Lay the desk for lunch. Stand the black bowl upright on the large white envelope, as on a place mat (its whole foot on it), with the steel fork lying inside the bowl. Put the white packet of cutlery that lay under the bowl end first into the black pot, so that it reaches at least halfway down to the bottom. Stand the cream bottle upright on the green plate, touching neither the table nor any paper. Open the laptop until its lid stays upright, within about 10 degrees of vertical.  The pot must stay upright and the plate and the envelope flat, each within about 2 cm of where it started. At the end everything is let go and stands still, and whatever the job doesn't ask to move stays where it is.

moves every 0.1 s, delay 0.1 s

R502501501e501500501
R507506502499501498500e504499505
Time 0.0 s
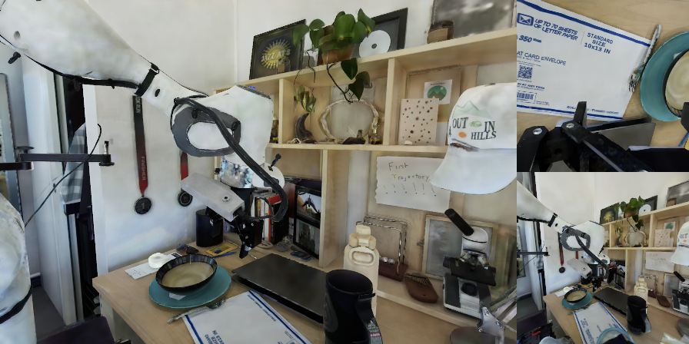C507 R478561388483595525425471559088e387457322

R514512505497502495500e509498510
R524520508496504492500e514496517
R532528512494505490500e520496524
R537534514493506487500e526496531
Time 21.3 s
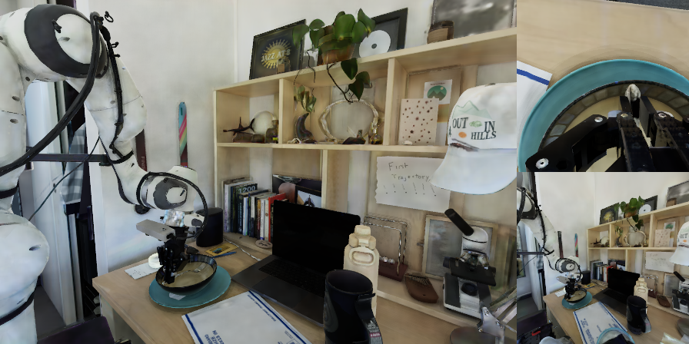C507 R426607432486598486418496558015e402460362

R501501501501497500490
R501501501501497500525
R501501501501497500525
R501501500501498500525
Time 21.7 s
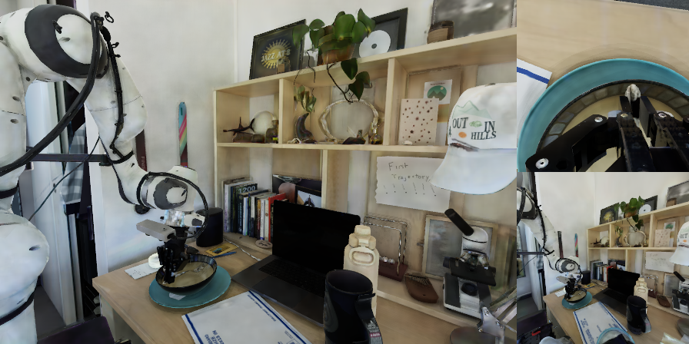C507 R427607432486598486417496556023e402460362

R501500500501499500517
R501499499500500500508
hold
hold
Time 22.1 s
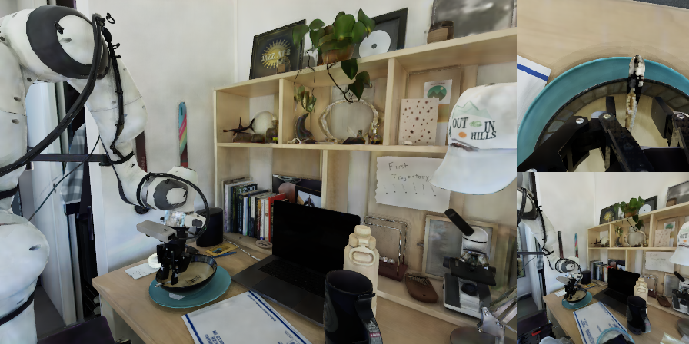C507 R427607432486598487417496555040e403460363

hold
hold
hold
hold
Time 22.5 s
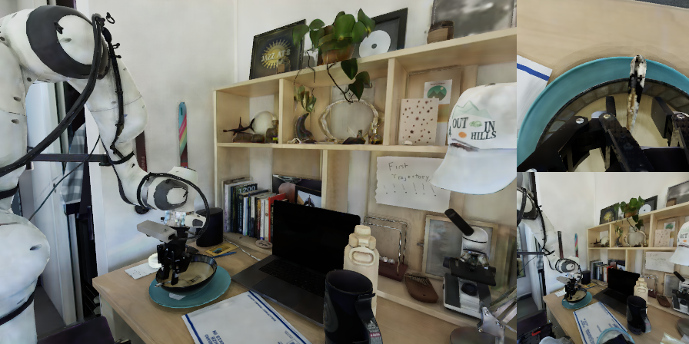C507 R427607432486598487417496555040e402460362

hold
R497488502500497495500
R494477505500494490500
R488465511501490483500
R481457515501487478500
R475463517501485474500
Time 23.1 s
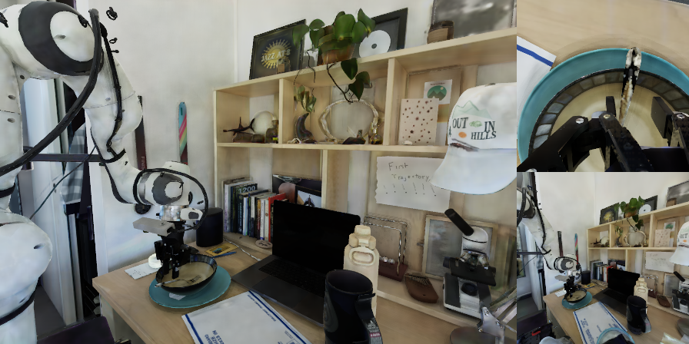C507 R426601437500599487411506545040e399459360

R472473516501485472500
R470490519501484471500
R468503522500483470500
R471511523500485473500
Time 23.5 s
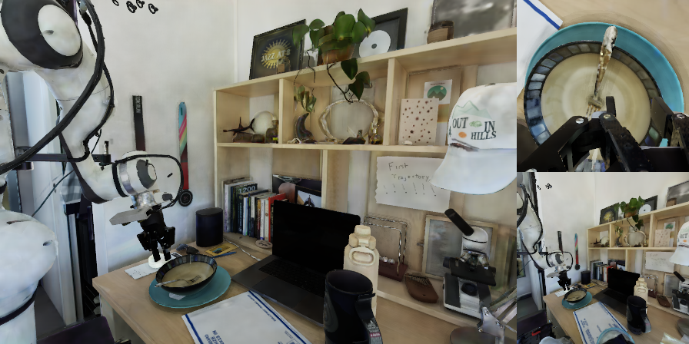C507 R416595443533594492410533527040e393458358

R474515525500488477500
R482515523500492483500
R489513520500495488500
R495509514500498493500
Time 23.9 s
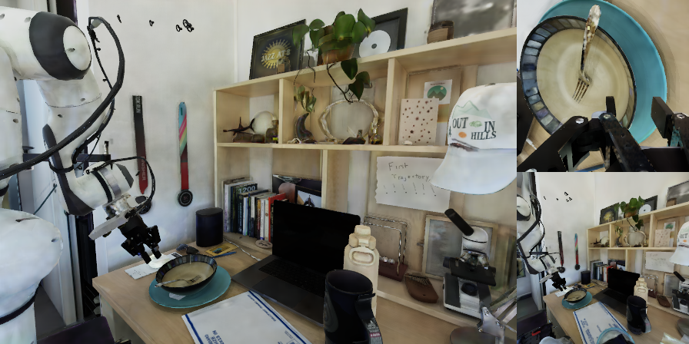C507 R409598448550586498415550516040e392459363

R499505509500500496500
R500502506
R500501504
R500500503
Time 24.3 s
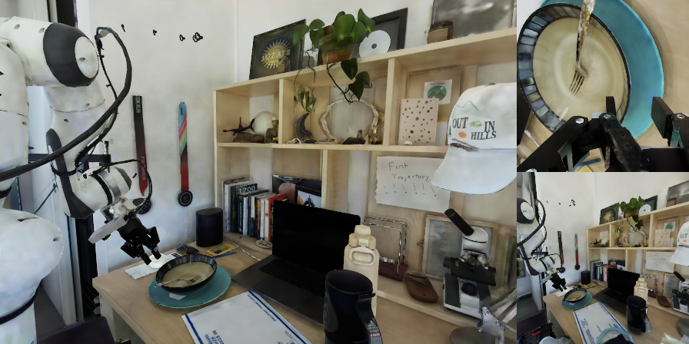C507 R409599450553585499416553514040e392461367

R500501502
R499502501
R499502501
hold
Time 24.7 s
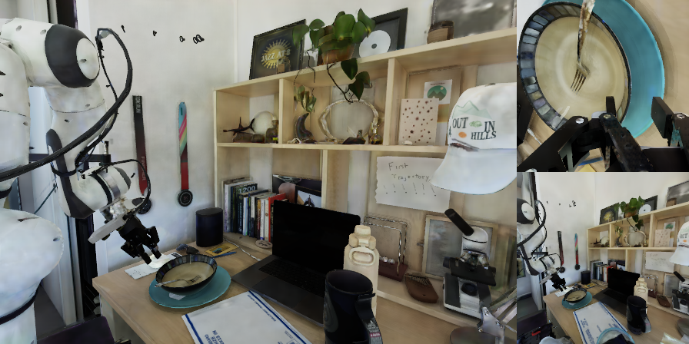C507 R408599451555584499417554515040e392461368

hold
hold
hold
hold
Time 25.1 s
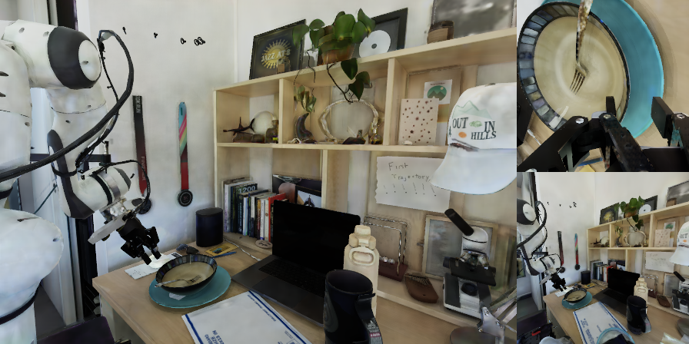C507 R408600451555584499417554516040e392461369

hold
hold
R505507499
R511515499
R517525498500500499500
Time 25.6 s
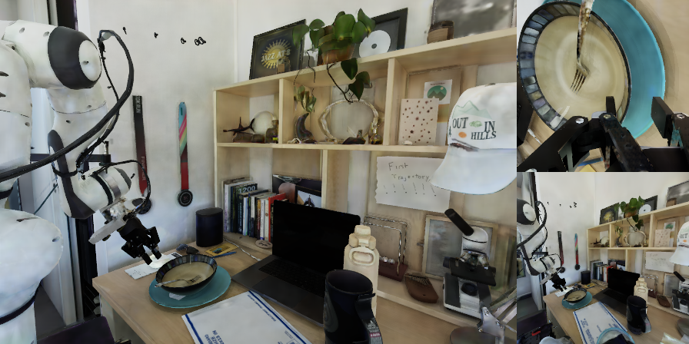C507 R410600451555583499418555515040e393462370

R520533498
R517533499
R513529501
R509522503
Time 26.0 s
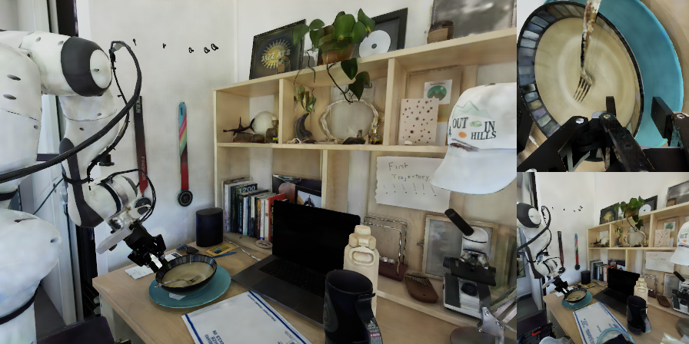C507 R416608450557582498419557515040e395464374

R506517504
R503511504
R500507503
R499504503
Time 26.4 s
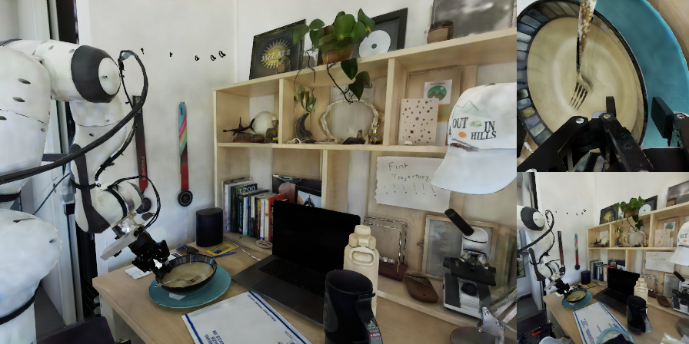C507 R418611450557582498419557515040e397466378

R499503503
R499503502502500502460
R499503502502500502460
R499503501501500502463
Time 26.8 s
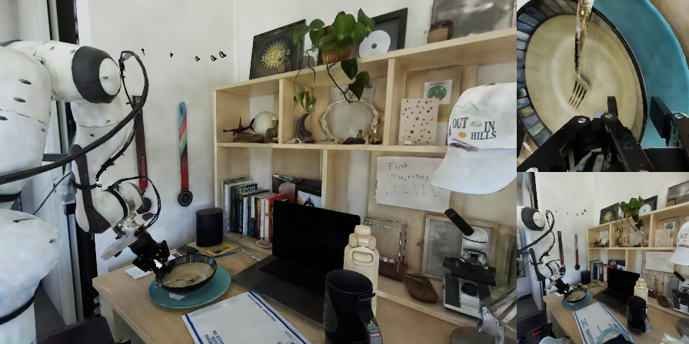C507 R418612451556583499419556516028e397466378

R499502499500500501472
R499501498500500500481
R500500498500500500490
R501497498500500499492
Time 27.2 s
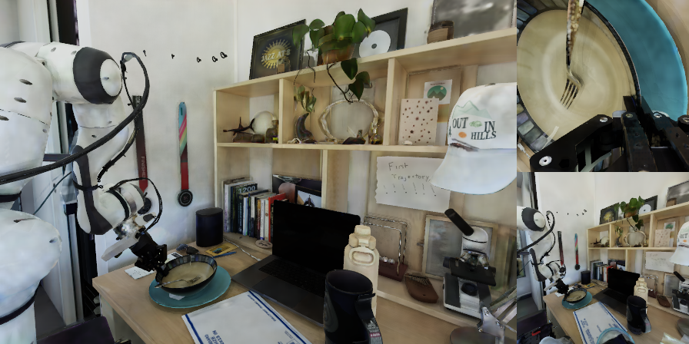C507 R417613451555584499418554516008e398466378

R501496499500500499493
R501496499500500499493
R501496499
R501496499
R501496499
R501496499
R501485499
R502474499
R507461495
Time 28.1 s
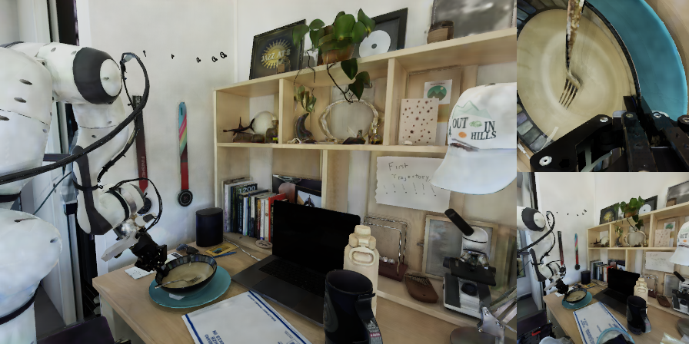C507 R417612451555584499418554516008e397465377

R512449491
R523450482499505499493
R534456474498511500493
R548469463497516501493
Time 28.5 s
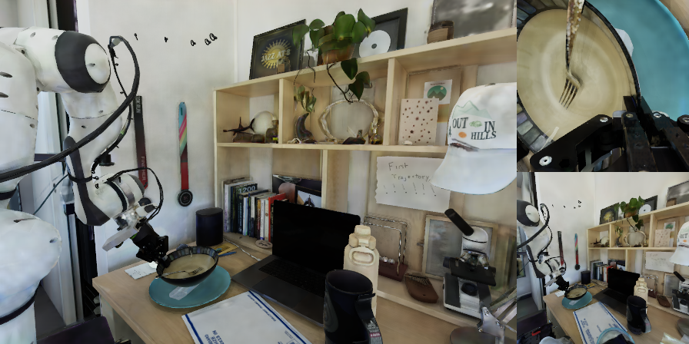C507 R421602449555584497419554521008e396462369

R558481456497519503493
R565490452496520503493
R567493450496521504493
R566494451497521504493
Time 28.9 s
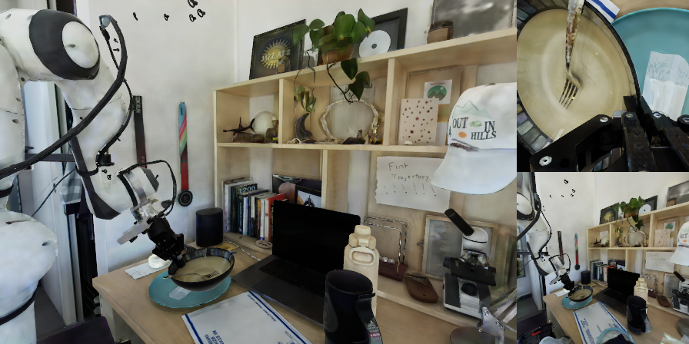C507 R440599435551585483424553538008e398459363

R564494453498521505493
R561493457498520504493
R558493459499519504493
R551495467499518504493
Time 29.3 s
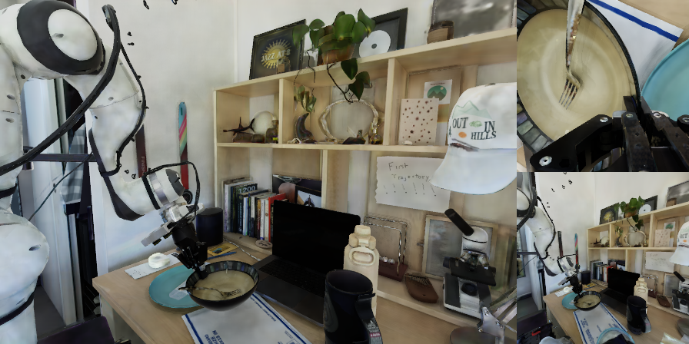C507 R460599420542586470433552554008e403459360

R545497474499516504493
R536504483499511504493
R529511490498507503493
R519521497498503503493
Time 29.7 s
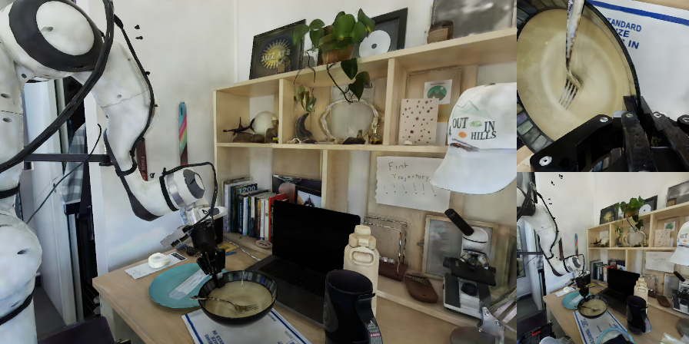C507 R471600411536586465441550564008e406460360

R512529504
R509529508
R509525509
R511520509
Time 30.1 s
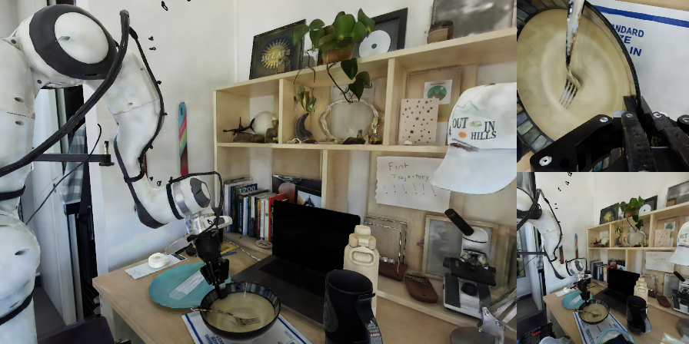C507 R471607410532587463441549564008e410462364

R512516508
R513513508
R512512507
R512509507
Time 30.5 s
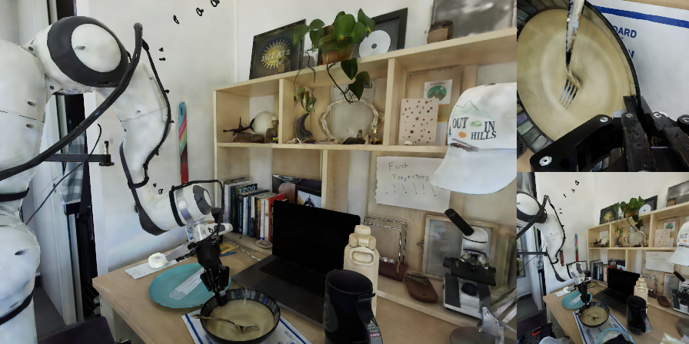C507 R471611410532587463441549564008e412464367

R511506506
R511503506
R511501506
R511501506
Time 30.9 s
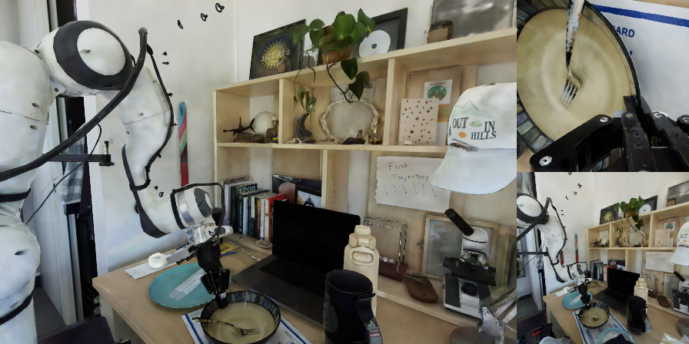C507 R472613410532587463441549564008e413464368

R510501506
R509501505
R506502504
R503502502
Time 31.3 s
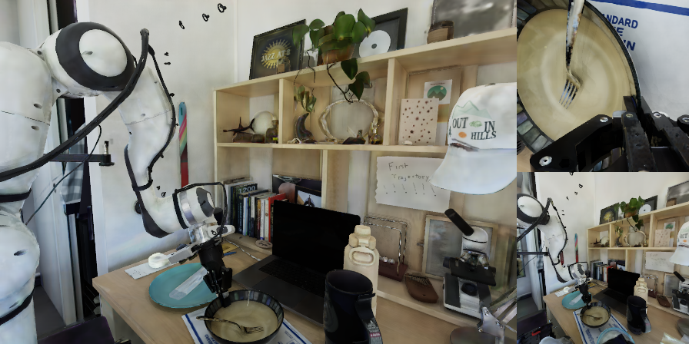C507 R474613411534587463441550563008e414465369

hold
hold
R498499500
R498498500
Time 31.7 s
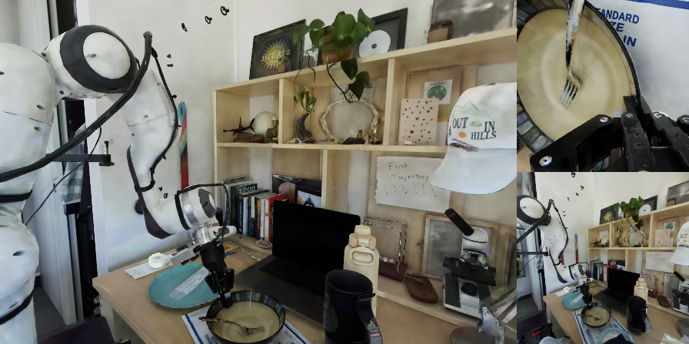C507 R475613412533587463441550563008e415465370

R498498500
R499498500
R499498499
R500498499
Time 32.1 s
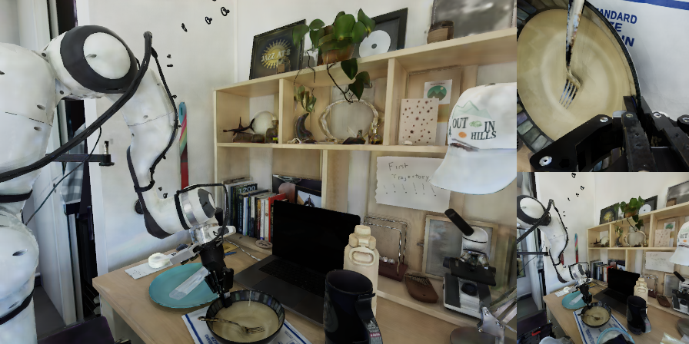C507 R474613412533587463440550563008e415465370

R500498499
R499498499500500499532
R499498499500500499532
R499498499500500500531
R497500498500500500522
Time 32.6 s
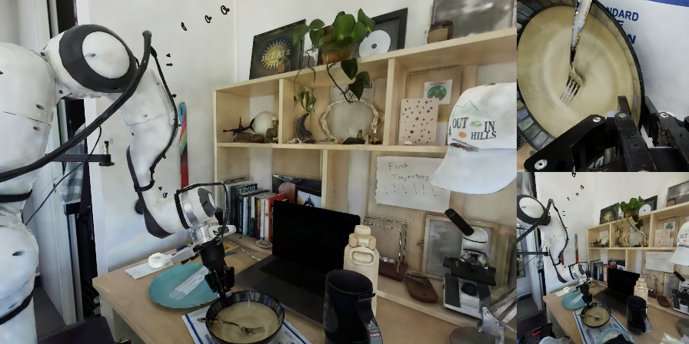C507 R475612412535587464441550563026e414465369

R496504497499500501514
R495506496499500501505
R495506497
R496505498
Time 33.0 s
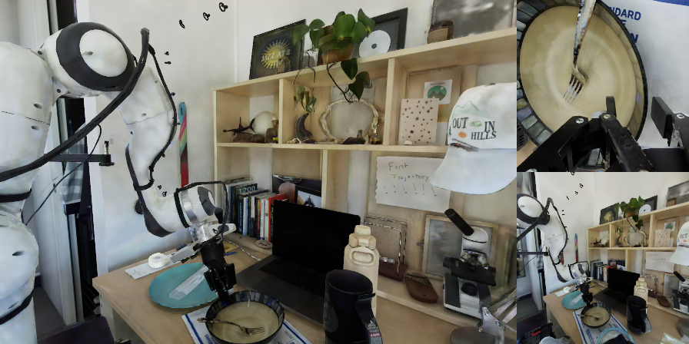C507 R475612412535586464441550563039e414465369

R498504500
R499503501
R500502502
R500502502
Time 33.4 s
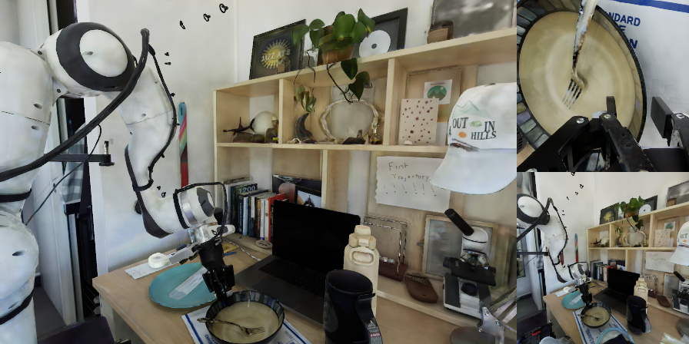C507 R474612411534586463441550563039e414465369

R500502502
R497492506500500501500
R493482510
R487467517500500503500
R482453522500499504500
R480453530499497508500
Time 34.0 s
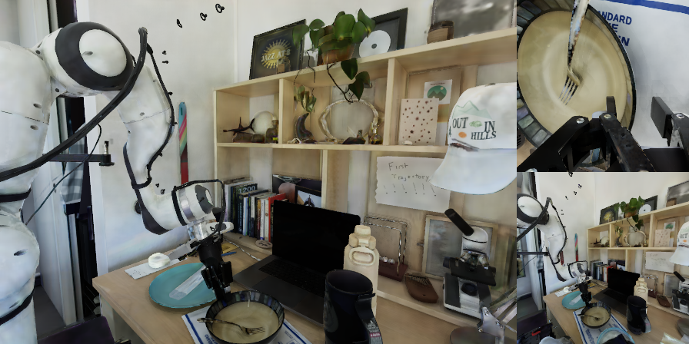C507 R471608415533587463440549563039e412464368

R479459535498496511500
R478476547497494517510
R477492557496492522510
R476505571496491527515
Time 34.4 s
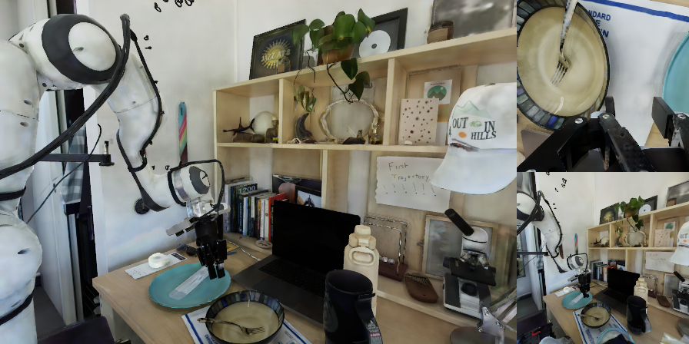C507 R464598427524590463432543560049e410464369

R475515582495490530507
R476520588494490532513
R477523590494490532507
R480522584495491530510
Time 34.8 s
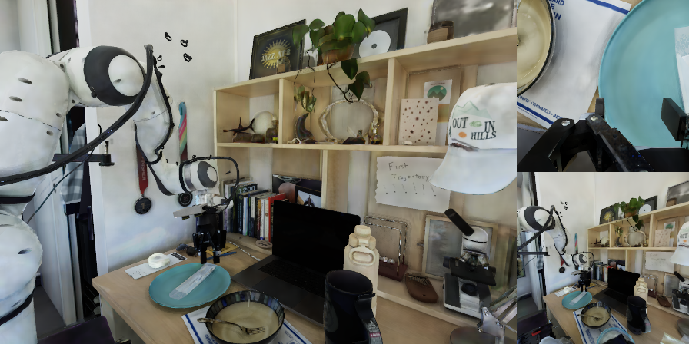C507 R454600449503591460418525551063e415473381

R483520577496491527505
R487516565498493523507
R489511555499494520500
R493507542499496515500
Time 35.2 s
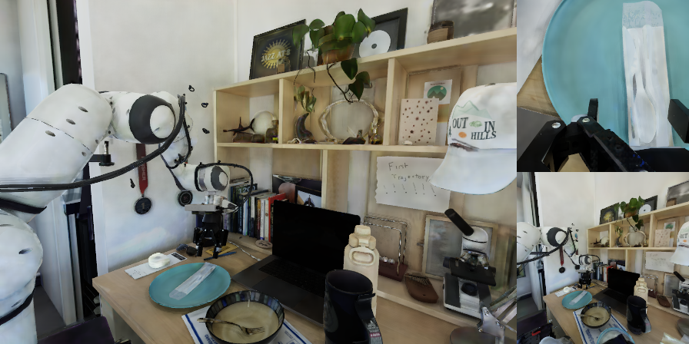C507 R448606467487588455410509544071e423488395

R496503531500497512500
R498500521501498509500
R499498514501499507500
R499496509501499505500
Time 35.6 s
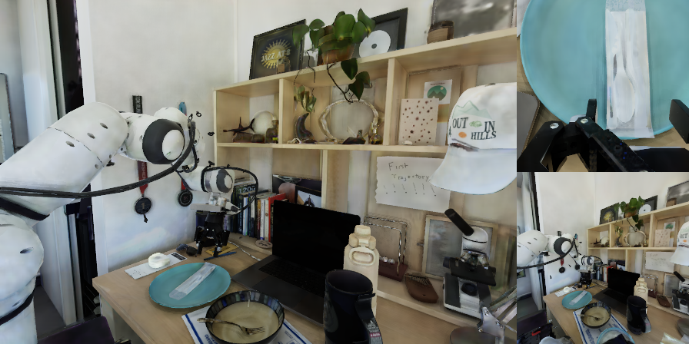C507 R447607473482587453409504542071e425497401

R499496507501499504500
R498496506501499504500
R498496505501499504500
R499497504501499503500
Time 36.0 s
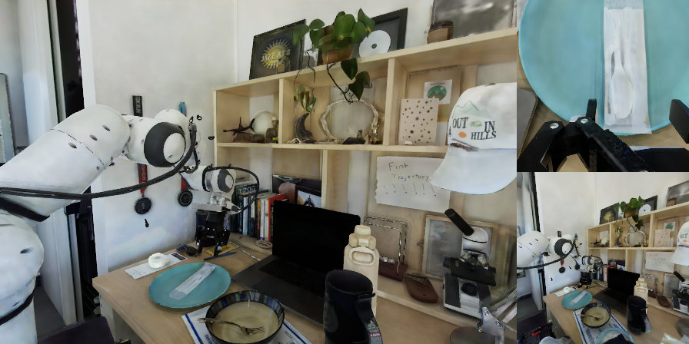C507 R447607474481586453409503542071e425498401

R500499503
hold
hold
hold
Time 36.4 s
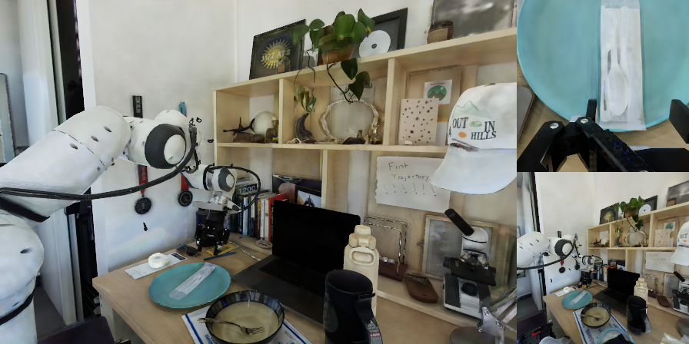C507 R447606475480586454409500541071e425499402

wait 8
R498508493
R496517487
R493529480
R491539476
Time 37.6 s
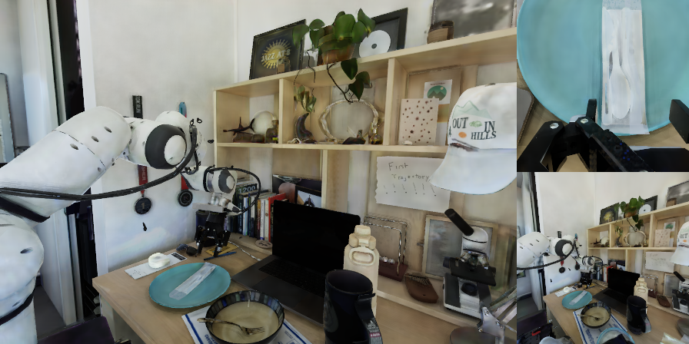C507 R447610473479586453409500541071e426500402

R490537477
R491531480
R493521485
R495514489
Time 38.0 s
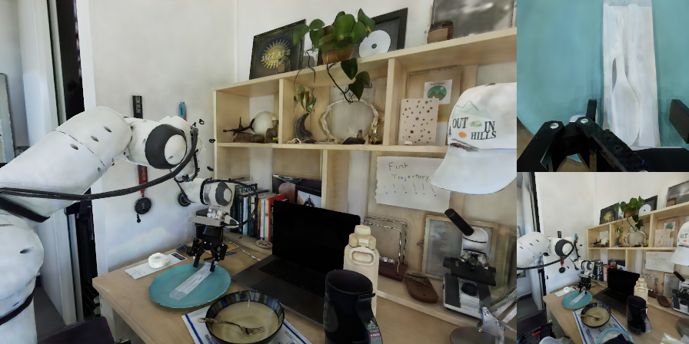C507 R444620467479585452409500541071e426500402

R497507493
R499503495
R499500496
R499501496
